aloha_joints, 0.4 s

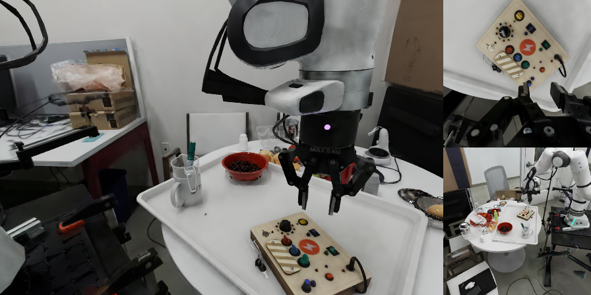R joints 18 30 -43 -132 39 150 102, 448 -245 177, 0 -1 -100, 39 -92 1, 34. Camera 136 -378 417, 59 71 -39, 75 -66 -6
[0.321, 0.519, -0.755, -2.312, 0.678, 2.618, 1.775, 0.41]

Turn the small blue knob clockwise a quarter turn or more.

[0.323, 0.481, -0.758, -2.341, 0.649, 2.619, 1.783, 0.40]
